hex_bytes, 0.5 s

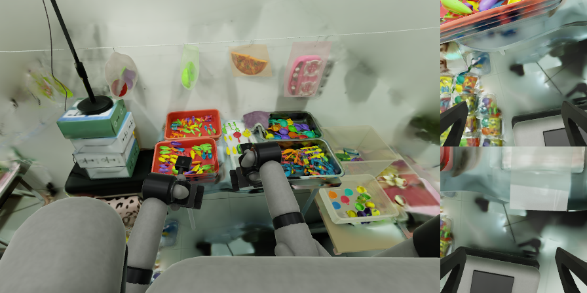R 95 621 432, -7 95 32, 98 1 18, 89. L -117 610 377, 8 88 47, 98 1 -18, 89. Base. Camera 739, 0 71 70, 100 1 0

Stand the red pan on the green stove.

8008008008008008000367FF80480180080080003493F81E7F5
